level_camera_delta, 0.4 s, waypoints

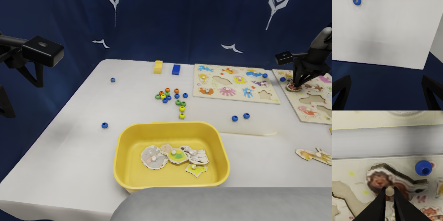R 476 361 488, 0 100 -1, 18 1 98, 10. L -279 210 243, 0 100 -4, 0 -4 -100, 90. Base. Camera 390, 0 72 70, 100 0 0

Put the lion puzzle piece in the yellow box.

R501461505503500500490 L500500500500500500500 B500500500
